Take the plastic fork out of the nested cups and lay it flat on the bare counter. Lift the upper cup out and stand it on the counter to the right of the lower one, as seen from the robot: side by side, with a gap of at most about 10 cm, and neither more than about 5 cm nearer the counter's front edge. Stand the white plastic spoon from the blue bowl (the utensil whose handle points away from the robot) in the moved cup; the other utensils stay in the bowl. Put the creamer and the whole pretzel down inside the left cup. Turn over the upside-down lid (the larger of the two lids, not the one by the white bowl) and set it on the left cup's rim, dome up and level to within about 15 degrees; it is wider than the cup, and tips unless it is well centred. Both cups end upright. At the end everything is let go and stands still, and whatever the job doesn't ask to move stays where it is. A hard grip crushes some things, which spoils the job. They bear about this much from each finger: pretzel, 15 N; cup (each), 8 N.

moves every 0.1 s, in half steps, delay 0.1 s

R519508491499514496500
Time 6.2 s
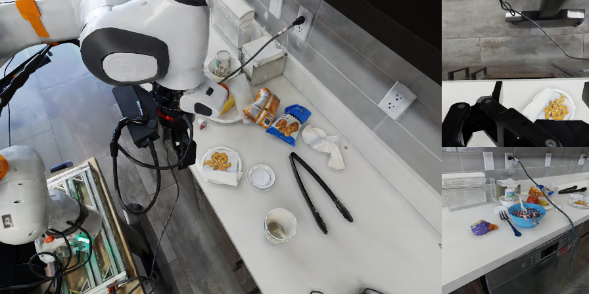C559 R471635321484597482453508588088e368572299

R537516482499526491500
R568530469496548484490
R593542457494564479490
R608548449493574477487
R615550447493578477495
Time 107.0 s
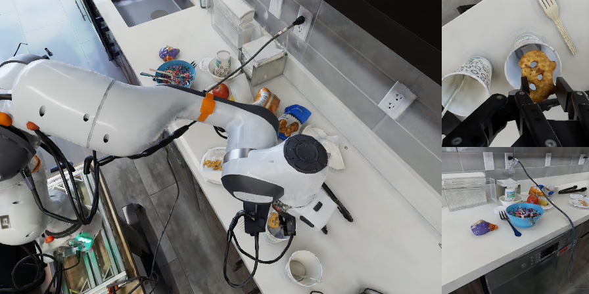C559 R539677296510599498498502600036e416583311

R511506499504494493500
R510506501504494493500
R510506501504494493500
R510506501504494493500
R507506498502496494500
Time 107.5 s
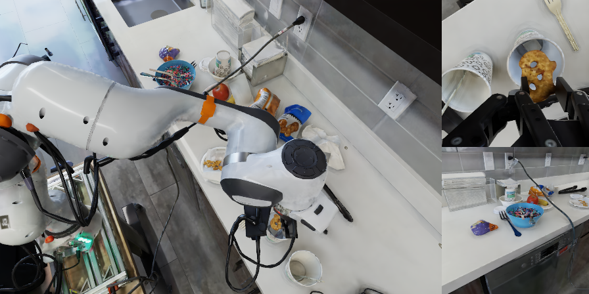C559 R540677296512599500496500600036e416583311

R503504497
hold
hold
hold
R499498502
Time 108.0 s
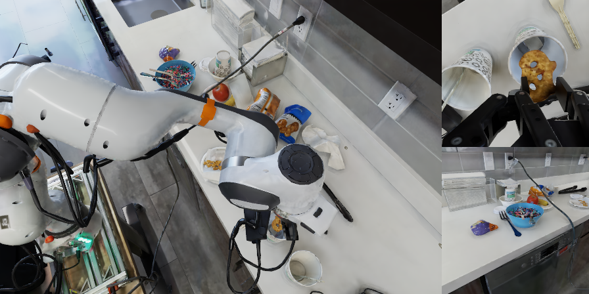C559 R541678296514599501495500600036e416583311

hold
hold
hold
hold
R503528503
R508558507
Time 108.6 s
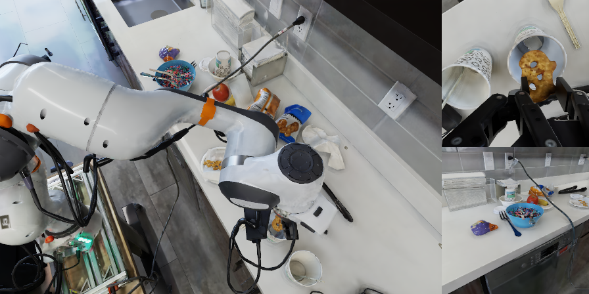C559 R541678296514599501495500600036e417583311

R510568507
R513578504
R514578502
R515572500
R513552500
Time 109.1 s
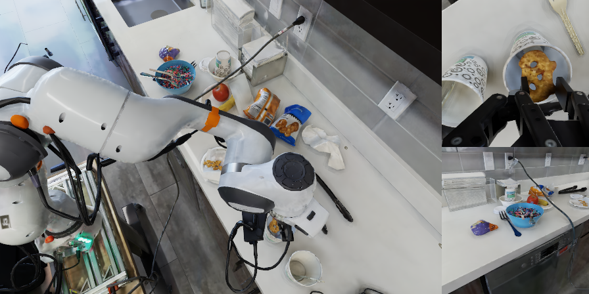C559 R541689297514599501496500600036e419585312

R513544500
R513536500
R513536500
R511536497
R511536497
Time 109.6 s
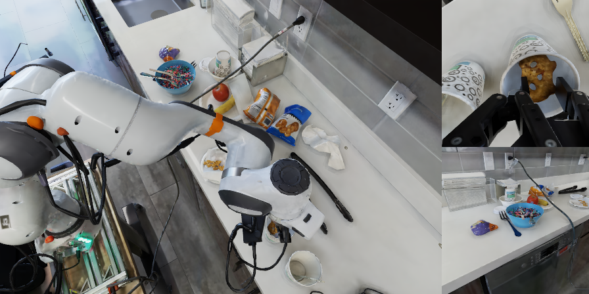C559 R541695297514599500496500600036e421587313

R511534497
R511534497
R511532497
R511526497
R511520497
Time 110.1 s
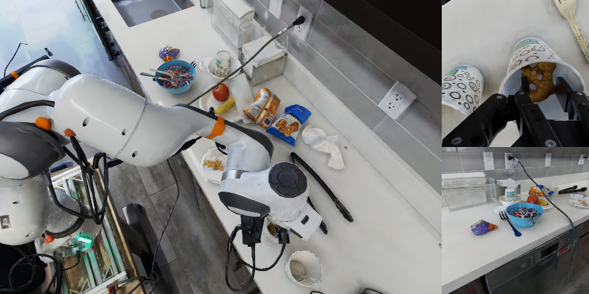C559 R541698297514599500496500600036e423588314

R513516498
R513514498
R512512495
R511508497
R511502499
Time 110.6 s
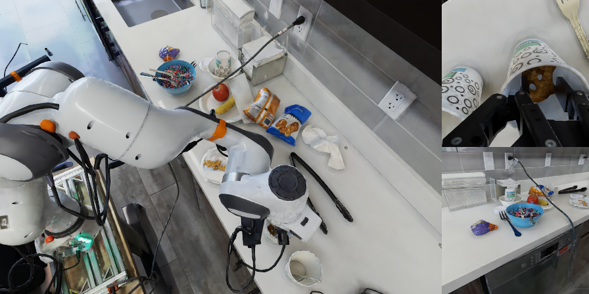C559 R541701297514599501495500600036e424588314

R508500500
R504498501
hold
hold
hold
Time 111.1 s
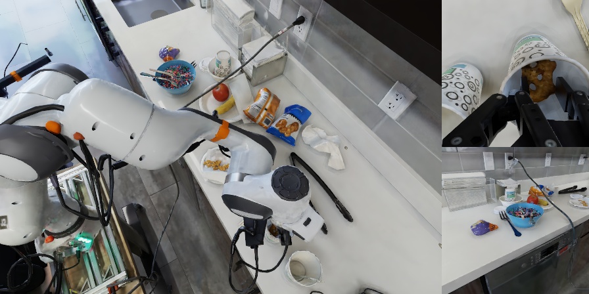C559 R543701297514599500495500600036e425589314

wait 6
R496498501501500503506
R496498501501500503506
R497498501502500501505
hold
hold
hold
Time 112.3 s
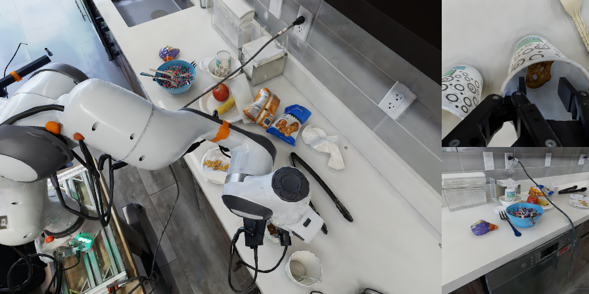C559 R542701297514599501495500600042e425589313

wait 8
R498474499
R498448499
R499416504
R498396506497502501500
R492412531492506504500
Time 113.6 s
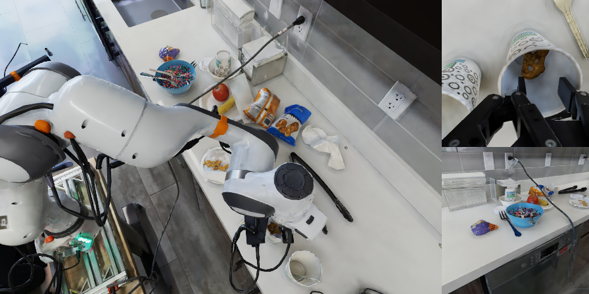C559 R543691298514599503494497600042e422587313

R488438559488510505500
R485472604483514507491
R483496637481516509491
R483506656480518511493
R487508659478520510500
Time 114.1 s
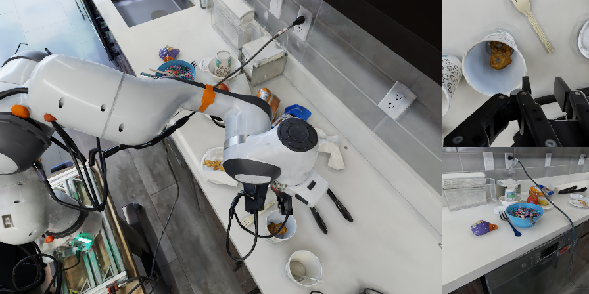C559 R539682318509600498499502600033e418585317

R492506655479522508493
R498510650477522507493
R503522641475522507494
R507532632475522507500
R513566600475520505500
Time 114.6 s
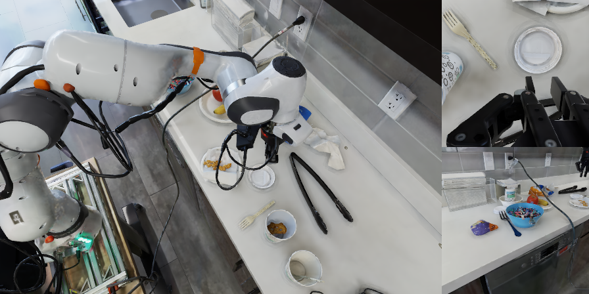C559 R533682350501600490508510599026e419589327

R518596570475520505500
R524622532478518504500
R525636508480516502500
R524614497484512499500
R526588498487510496500
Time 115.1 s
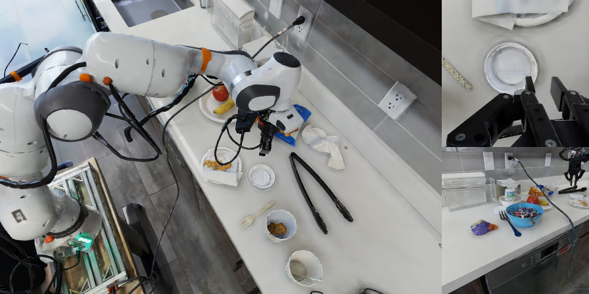C559 R532701358493598481514519597026e426597336

R527552500492508493500
R527526502494506492500
R524514503496504492500
R522510503496504492500
R520512502496504492500
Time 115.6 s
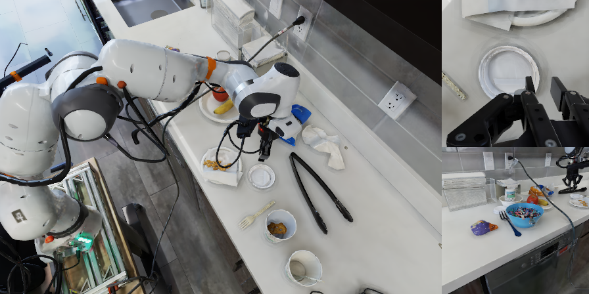C559 R533706358493598480515521597026e429602338

R518514501496504492500
R516514501496504492500
R513512500495502494500
R509508499
R504502499
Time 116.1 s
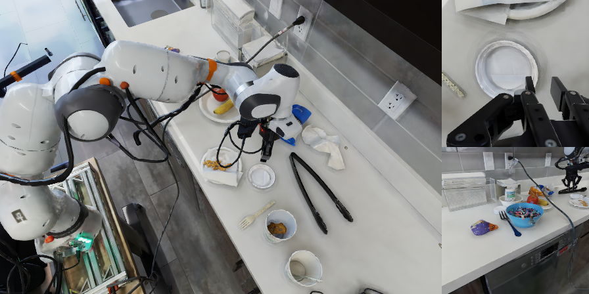C559 R535708358495598479518522596026e430603339

hold
R499496502
R497496501
R496498501
R496498499
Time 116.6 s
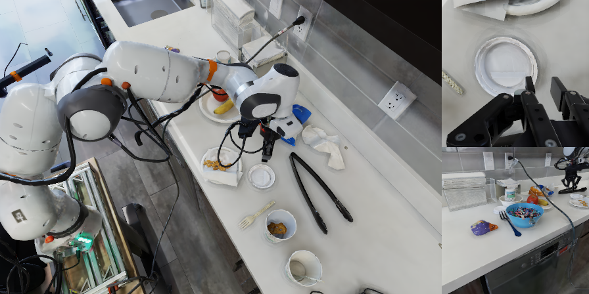C559 R536708359496597478518522596026e430603339

R496498499
R497498497
R497498497
R497498497
R496516492
R497530491
R496540486
R500544487
R502542488
R504536489
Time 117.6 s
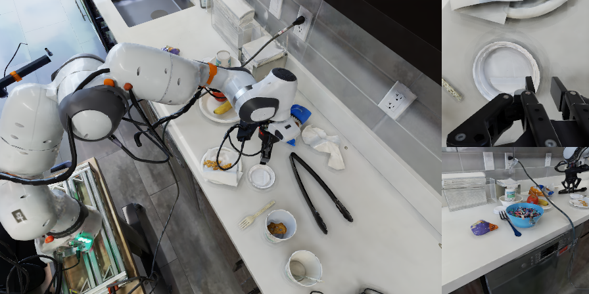C559 R535712357496597477518523596026e430604340

R505530491
R505526491
R504526493
R504526493
R504522495
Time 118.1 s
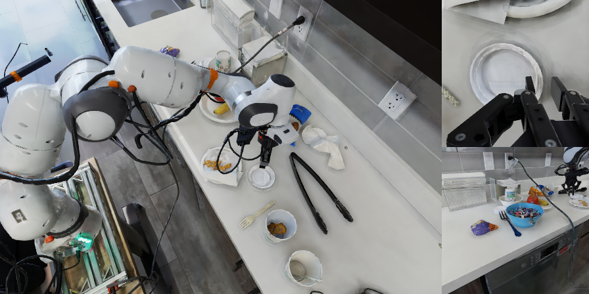C559 R535716356496597477518524596026e431605340

R504516495
R503512497
R503508499
R503508499
R503508499
R503508499
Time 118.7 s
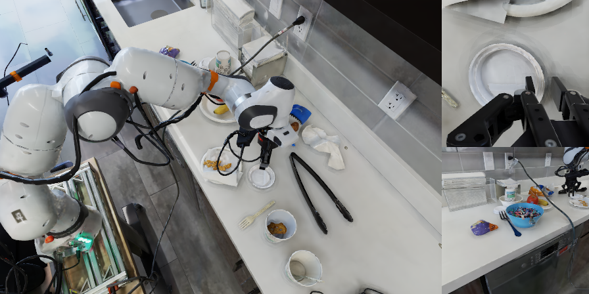C559 R535718355496597477518524595026e432606340

R500506500
R499504504
R498502506
R498502506
R499500504
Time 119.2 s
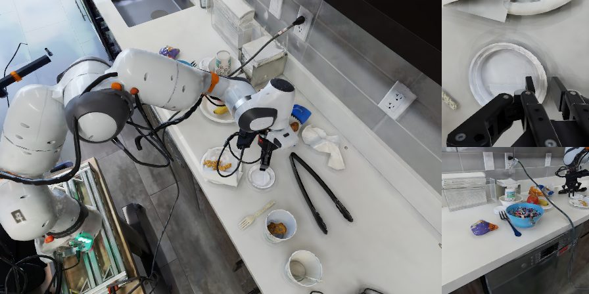C559 R536718355496597477518523596026e432606340

hold
hold
R500498500500498500474
R500498500500500500474
R500498500500500500477
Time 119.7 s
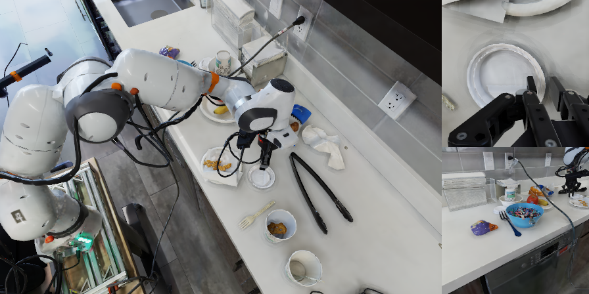C559 R535718356496597478518523596012e432606340

R500498500500500500488
R500500500500500500493
R500500500500500500493
R500500500500500500493
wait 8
R500490500
R500482500
R500474500
R498466499
R498468499
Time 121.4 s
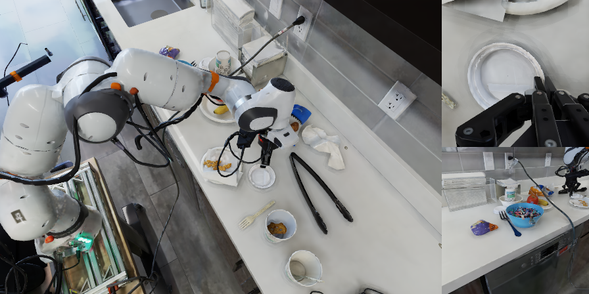C559 R536717356497598479518522596006e432605339

R497474497
R493482496
R491486495
R492488493
R492490493
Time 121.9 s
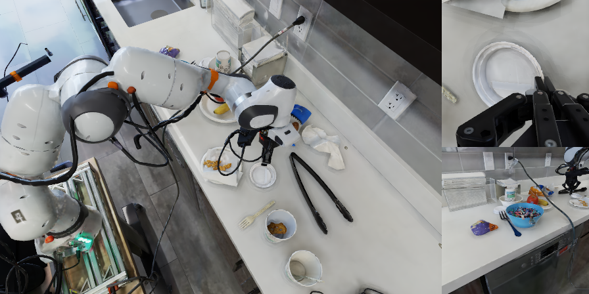C559 R536715356497598479518521596005e431604339

R495490494
R497494495
R501496498
hold
hold
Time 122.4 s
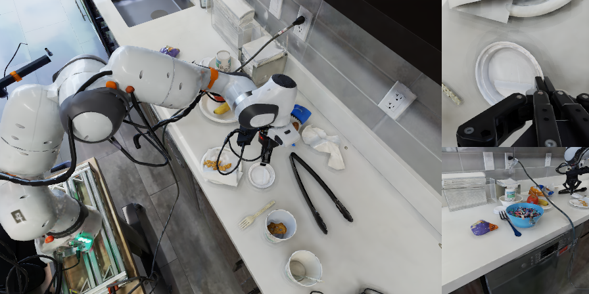C559 R535714356496598479518522596004e431604339

hold
hold
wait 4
R500478500509502499496
R499452502516502496496
R491418508532502491496
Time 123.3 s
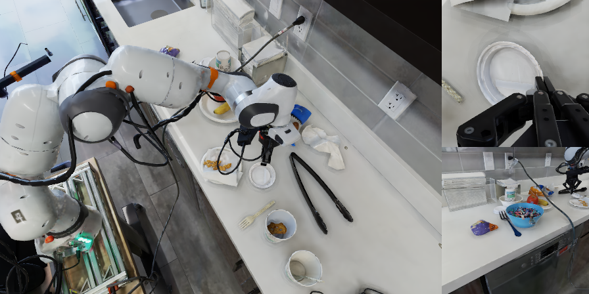C559 R536712355497598479518522596004e429601337

R481392513547504489496
R450388526565506485496
R421394540577506480496
R392412552582506477496
R371426559582506477496
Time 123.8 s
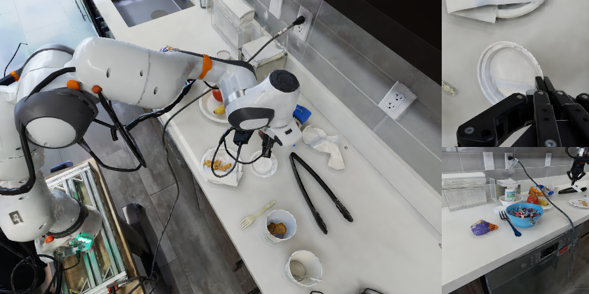C559 R532693361505599514521485597004e419589327

R361440558579508476496
R361448551577508475496
R364460546575510473496
R369470539573512472496
R374486534569514473496
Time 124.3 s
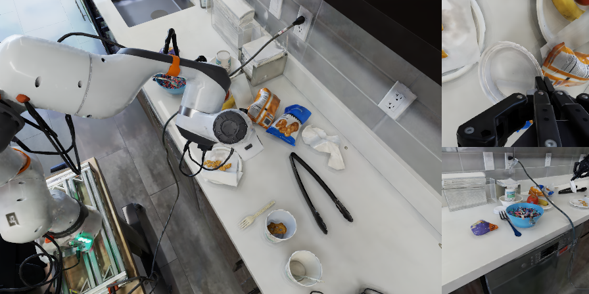C559 R510683377516576563518435574004e401577315

R408496513548512481496
R407504515548512481496
R403508529556510482496
R391516542567512479496
R392532538567512479496
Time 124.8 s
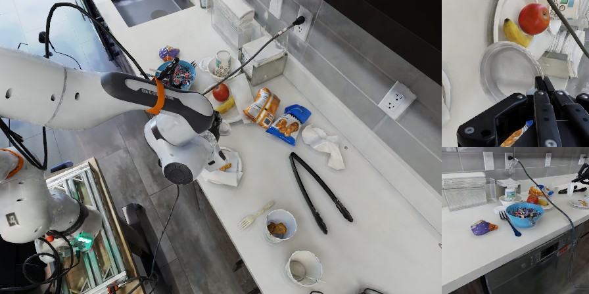C559 R491684386526544586512410542004e394574311

R401542530565514480496
R438562510551512484496
R471580497537512488496
R502580488521512492496
R517574486512510495496
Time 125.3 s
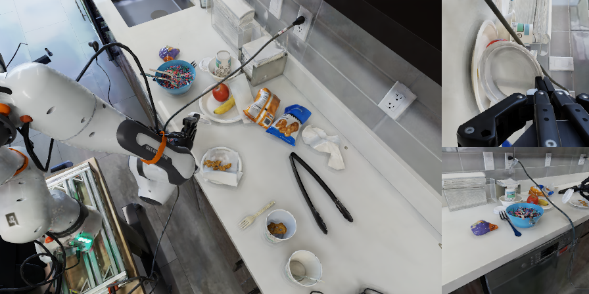C559 R476691392531509595503400509004e402577315

R521560488505508497496
R522548490503508499496
R522534490500508500496
R520524489499508502496
R518518489499506502496
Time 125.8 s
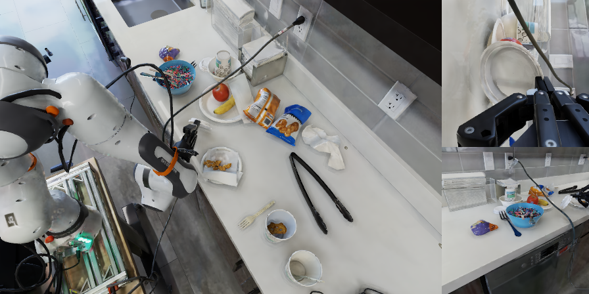C559 R476698391532507594502400506004e412582320

R516514490499506502496
R516514490499506502496
R514516488499506502496
R512514489499506502496
R508512494
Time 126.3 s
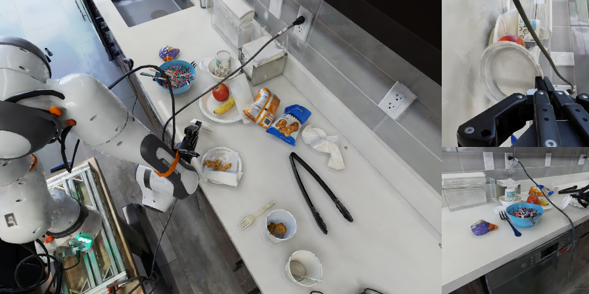C559 R478699390534507594503400506004e413582320

R504506499
R501502504
R499498504
R497498503
hold
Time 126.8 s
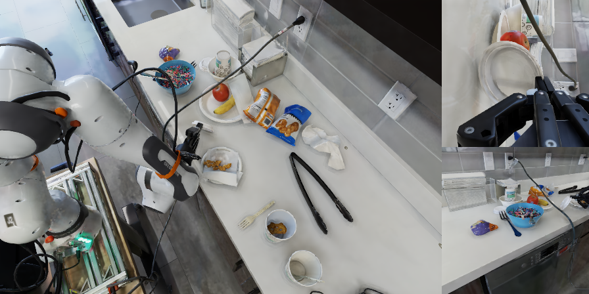C559 R478700390535507594503400506004e414583321

hold
hold
hold
R499498497500500500514
R498498499500500500512
R498498499500500500512
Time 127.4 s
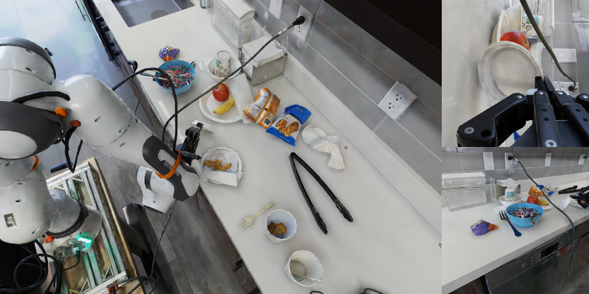C559 R478700390535507593503400506014e414583321

hold
hold
hold
hold
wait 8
R494504486484500505511
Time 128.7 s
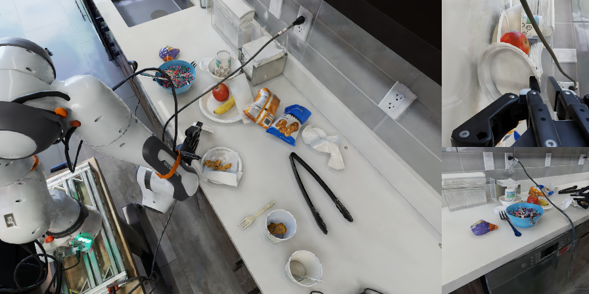C559 R478700390535507593503400506016e413582320

R488512471470500510511
R485524462457500516517
R478528462452498519508
R478534468451498523518
R479542475449498522510
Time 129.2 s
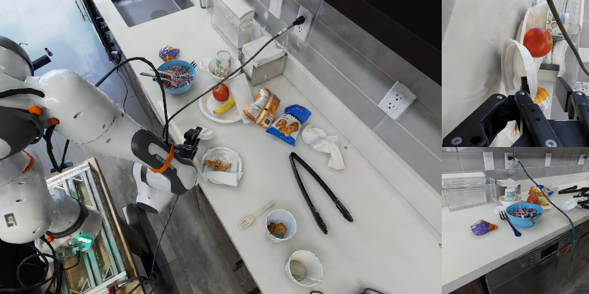C559 R477706384535530589510405529038e406579317

R478542470456498522508
R478540464462498520500
R483516455468498515500
R483496447471500514500
R488470463466500517507
